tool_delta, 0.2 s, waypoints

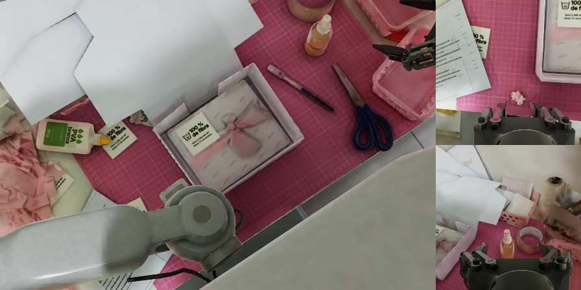R 275 867 383, -67 61 42, 54 0 84, 89. L -15 1018 52, 0 100 1, 78 0 63, 42. Camera 1068, 0 98 21, 100 0 0

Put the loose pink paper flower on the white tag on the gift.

L498500523500500500499
